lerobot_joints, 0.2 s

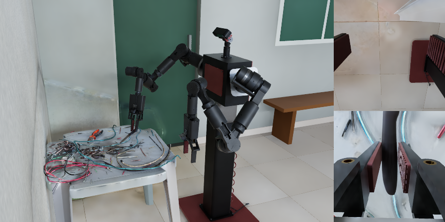R joints -43 79 80 -90 37 106 0, 520 -71 65, 20 22 -95, 73 -68 0, 20. L joints 50 72 -95 -114 -48 141 -49, 375 453 104, 1 -2 -100, -2 -100 2, 86. Camera 937 1676 838, -32 -88 -34, -94 34 0
{"right_j1.pos": -43.1, "right_j2.pos": 79.0, "right_j3.pos": 79.9, "right_j4.pos": -90.3, "right_j5.pos": 36.7, "right_j6.pos": 105.7, "right_j7.pos": 0.3, "right_grip.pos": 23, "left_j1.pos": 50.5, "left_j2.pos": 72.3, "left_j3.pos": -95.1, "left_j4.pos": -113.9, "left_j5.pos": -48.0, "left_j6.pos": 141.4, "left_j7.pos": -49.0, "left_grip.pos": 100}

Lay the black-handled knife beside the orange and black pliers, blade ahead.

{"right_j1.pos": -39.0, "right_j2.pos": 82.9, "right_j3.pos": 81.1, "right_j4.pos": -81.7, "right_j5.pos": 26.5, "right_j6.pos": 103.8, "right_j7.pos": 13.8, "right_grip.pos": 0, "left_j1.pos": 50.5, "left_j2.pos": 72.3, "left_j3.pos": -95.1, "left_j4.pos": -113.9, "left_j5.pos": -48.0, "left_j6.pos": 141.4, "left_j7.pos": -49.0, "left_grip.pos": 100}
